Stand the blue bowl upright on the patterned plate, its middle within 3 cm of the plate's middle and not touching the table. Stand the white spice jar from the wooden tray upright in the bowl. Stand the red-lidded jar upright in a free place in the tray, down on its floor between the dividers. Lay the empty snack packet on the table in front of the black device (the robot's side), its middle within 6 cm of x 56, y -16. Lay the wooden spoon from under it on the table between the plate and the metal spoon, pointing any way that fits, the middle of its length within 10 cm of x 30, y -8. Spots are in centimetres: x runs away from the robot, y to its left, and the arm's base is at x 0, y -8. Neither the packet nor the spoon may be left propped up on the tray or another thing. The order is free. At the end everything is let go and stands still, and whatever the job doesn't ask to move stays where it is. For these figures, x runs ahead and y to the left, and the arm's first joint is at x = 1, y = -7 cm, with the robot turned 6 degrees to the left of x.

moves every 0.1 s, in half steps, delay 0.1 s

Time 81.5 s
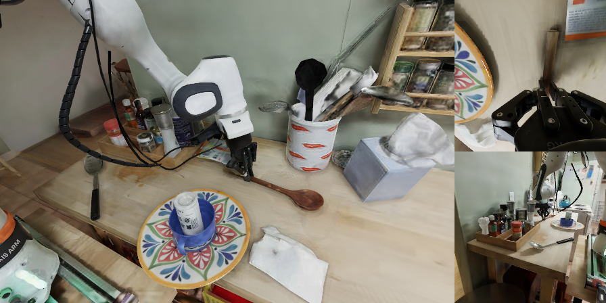C535 R509616374517598489556499583015e412478358

R491470504
R487452506
R486452504
R485458500
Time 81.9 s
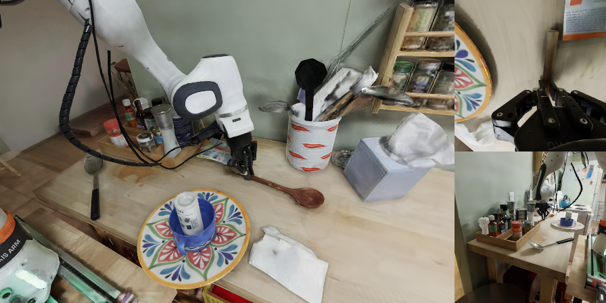C535 R509614375519598489555499583015e411478358

R483464497
R483470492
R483472492
R483472492
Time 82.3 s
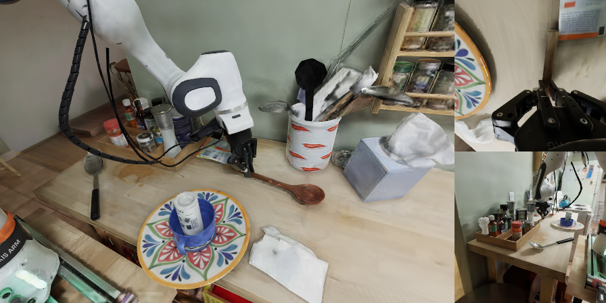C535 R509613376519598489555499583015e410477358

R482474495
R486482498
R488492497
R491500495
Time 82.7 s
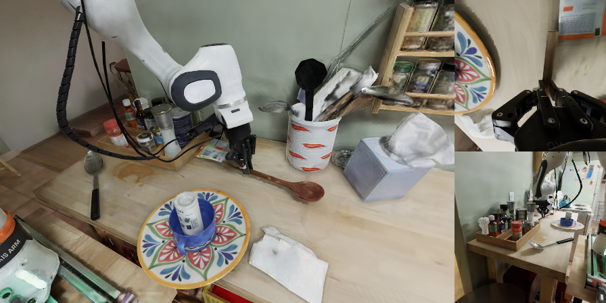C535 R508610375517598488555500583015e409475356

R496504495
R499504498
R503504501
R505502502
